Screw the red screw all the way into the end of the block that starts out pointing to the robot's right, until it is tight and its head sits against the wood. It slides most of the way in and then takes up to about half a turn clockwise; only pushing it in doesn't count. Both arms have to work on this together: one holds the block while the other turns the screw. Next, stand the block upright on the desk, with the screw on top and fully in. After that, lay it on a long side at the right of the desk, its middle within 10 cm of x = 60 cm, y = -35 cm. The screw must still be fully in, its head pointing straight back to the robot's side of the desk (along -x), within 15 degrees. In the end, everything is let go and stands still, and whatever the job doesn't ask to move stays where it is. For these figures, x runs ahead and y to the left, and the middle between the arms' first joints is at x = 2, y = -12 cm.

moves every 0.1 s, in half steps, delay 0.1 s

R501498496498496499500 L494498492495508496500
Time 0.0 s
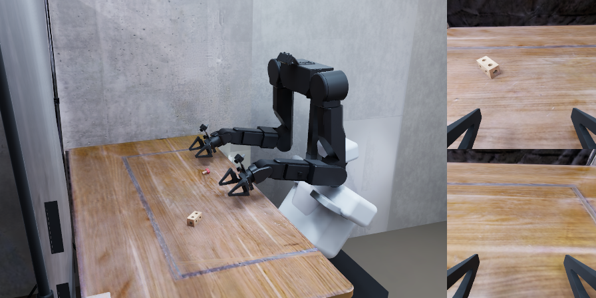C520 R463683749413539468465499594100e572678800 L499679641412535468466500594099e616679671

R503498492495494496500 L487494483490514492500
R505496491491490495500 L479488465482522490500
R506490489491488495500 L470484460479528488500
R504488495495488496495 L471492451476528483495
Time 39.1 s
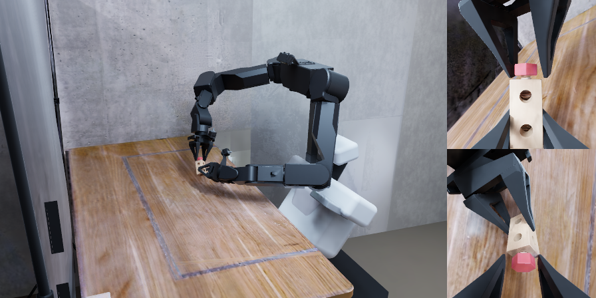C520 R475670690496586449416470456037e481600786 L475676683416507554547558567029e588662633

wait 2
R500496500492486506500
R499494502485474512500
R496496511487472512500
R493496514487472512500
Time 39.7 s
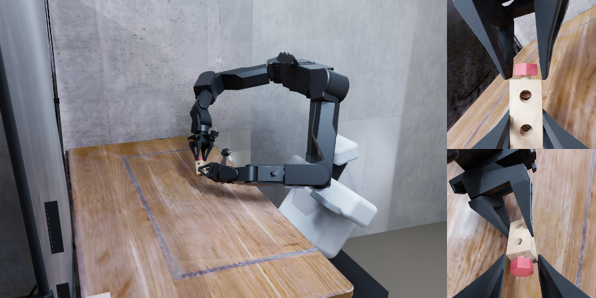C520 R476669688498582442424461448038e481600786 L475676683416507554547558567029e588662633

R492494510487472512500
R494498511487472512500
R492502510489472513500
R490500511488472515500
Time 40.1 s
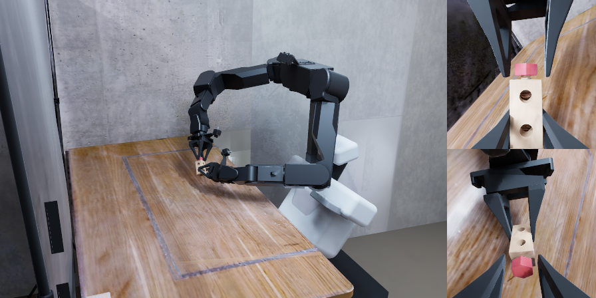C520 R477669689506574433442449437038e481599789 L475676683416507554547558567029e588662633

R488500509492480512500
R486498510493486508500
R484496509497494508500
R481496510
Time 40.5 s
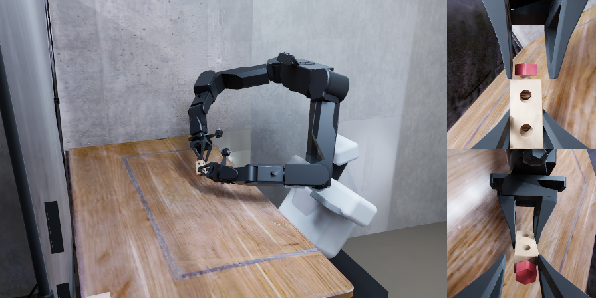C520 R478669689514570430456441433038e481599789 L475676683416507554547558567029e588662633

R482494508
R485494507
R485494507
R485494507
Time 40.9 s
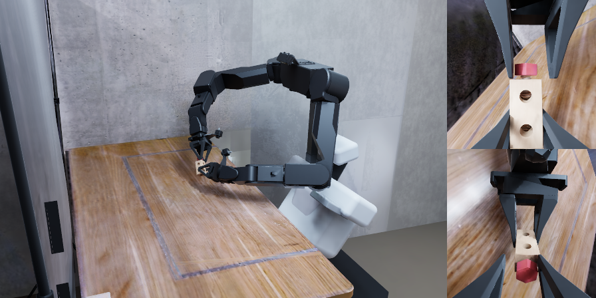C520 R478669689513570430456441433038e481599789 L475676683416507554547558567029e588662633

R487496506
R492498504
R495500502
R496500501
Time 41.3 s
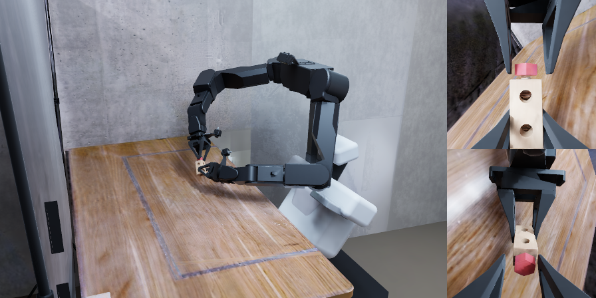C520 R476669690512570430456440433038e481598790 L475676683416507554547558567029e588662633

hold
hold
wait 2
R498500499501502496493
R495502496500504494493
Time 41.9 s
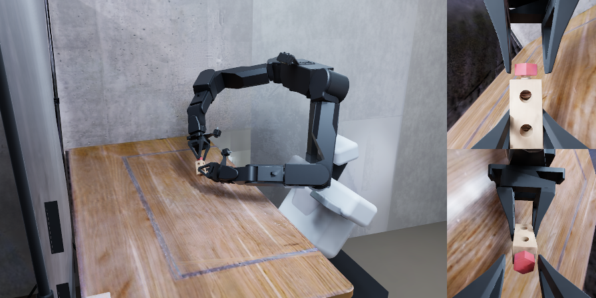C520 R476669690512570430455441433036e481598790 L475676683416507554547558567029e588662633

R493500495499504497466
R500500494501502498471
R506500494499500497480
R506498494499498497480
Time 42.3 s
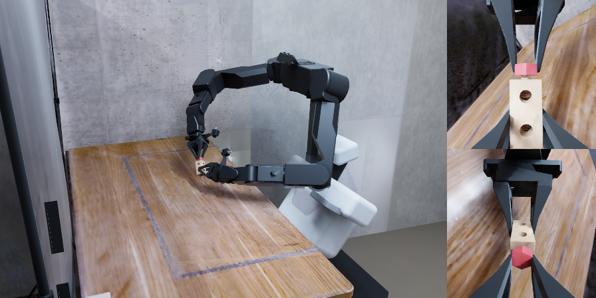C520 R474669690511570430453441434021e481598790 L475677683416507554548558567029e588662633

R506500494501498498480
R503500492
R504498495
R504498495
R504500495
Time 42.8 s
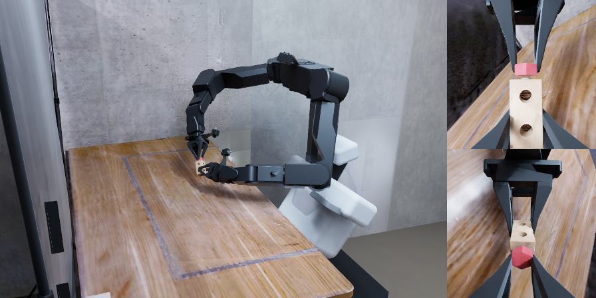C520 R474669690511571430453442434021e481598790 L475677683416507554548557566029e588662633

R506500496
R506500496
R506500496
R506500496
R505500498
R505500498
R503500497
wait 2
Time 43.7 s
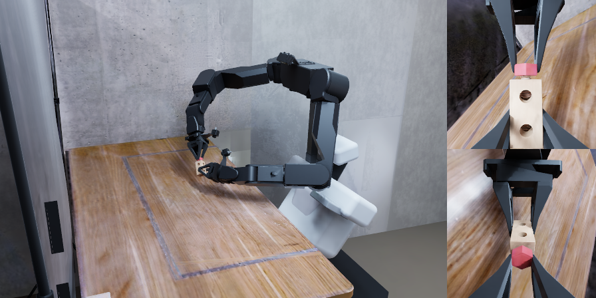C520 R474669690511571430453442433021e481598789 L475677683416507554548557567029e588662633

hold
hold
R500500500500512489490
R502500501502524477490
R498500499506548453490
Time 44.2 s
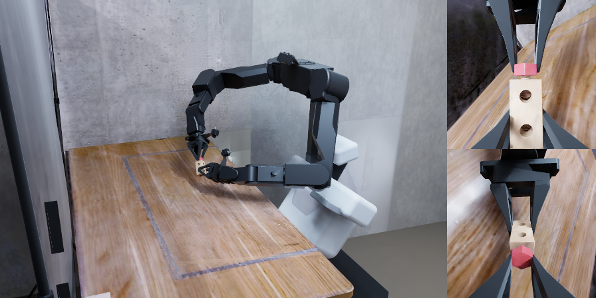C520 R474669690511571431446446436021e481599789 L475677683416507554547558567029e588662633

R499506497510570429490
R496508499508576424490
R497506501509576427490
R498506506510576425490 L502500507
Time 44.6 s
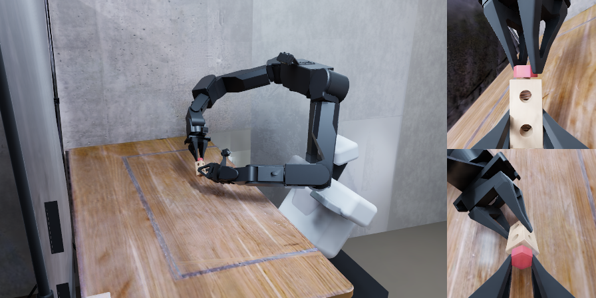C520 R475670688512572431402496479021e483608792 L475677681415507553547558567029e589662633

R497504508509576427490e522566533 L501500509
R499502508509576427490e525568532 L501498509
R499500508509580422490 L502498511
R497496509507560443490 L502496511
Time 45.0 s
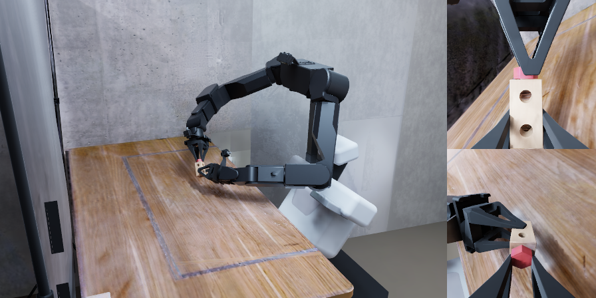C520 R475670688513571431415544530021e486617795 L475677681415508553547558567029e589662633

R496498505505542462490 L500496511
R495502502503530473490 L501496509
R496502501502522482490 L502498507
R496502501502522482490 L502496507
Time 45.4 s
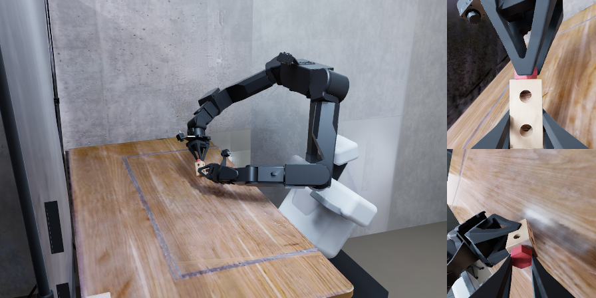C520 R476670688513571431442562553021e488622795 L475677681416508553547558567029e589662633

R500500500500500500490 L500494506
R500500500500500500490 L500496506
R499504504501504496490 L502496507
L502498507
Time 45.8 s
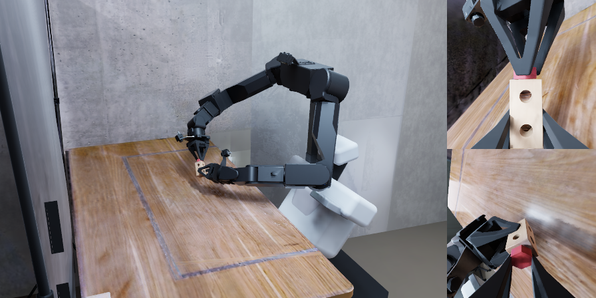C520 R476670688513572431448564557021e488623795 L475677681416508553547558567029e589662633

L500496506
L500496506
R497502501500502500530 L500496506
R497502501500502500530 L500496506
R499500502500502500526 L501498504
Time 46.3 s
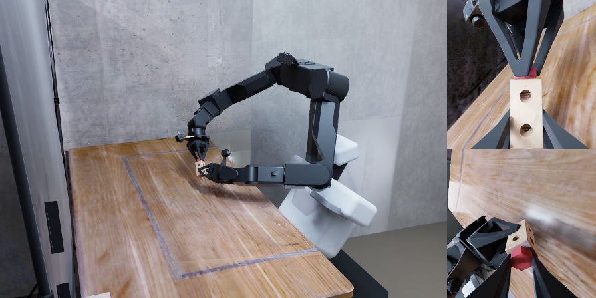C520 R475670688513572431449564557034e488623795 L475677682416507553547558567029e589662633

R502500501500500500507
L497504490
R499502504 L498508482
R499502504 L500508483
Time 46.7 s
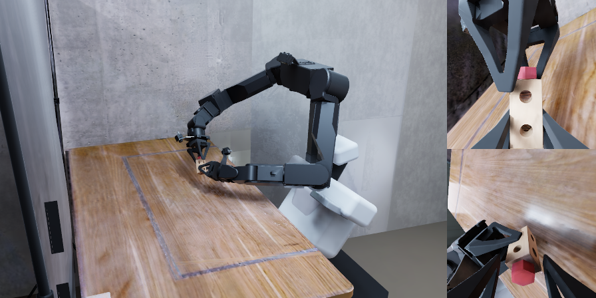C520 R475670688513572431449564557050e488623795 L475676685417506555548557566029e588662634

R497506501499492510505 L499508485
R498508499495482520505 L498508487
R496516501498480523500 L499504491
R496522501501478522500 L500502494
R492522499500480523500
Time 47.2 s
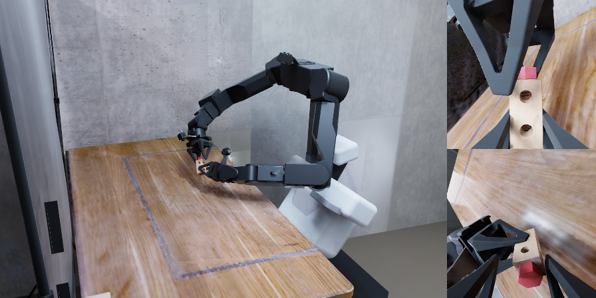C520 R477670686513569429434559546055e488623794 L476676684416507555548558566029e588662633

R489522496498482523500
R488514498502490513500
R487510495502492513493
R488506492498488516493
